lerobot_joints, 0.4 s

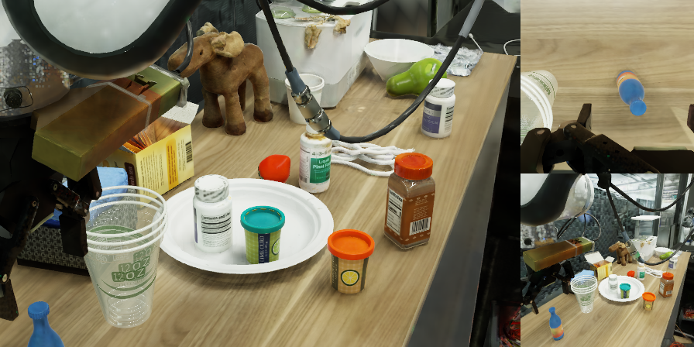R joints 20 33 10 -89 -8 120 25, 609 333 131, -1 -1 -100, -14 99 -1, 84. Camera 197 679 504, 45 -76 -47, -86 -51 0
{"j1.pos": 20.3, "j2.pos": 33.2, "j3.pos": 10.5, "j4.pos": -88.8, "j5.pos": -7.6, "j6.pos": 119.9, "j7.pos": 25.2, "grip.pos": 100}

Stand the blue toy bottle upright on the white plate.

{"j1.pos": 20.4, "j2.pos": 35.4, "j3.pos": 10.2, "j4.pos": -89.9, "j5.pos": -7.7, "j6.pos": 124.1, "j7.pos": 25.3, "grip.pos": 52}
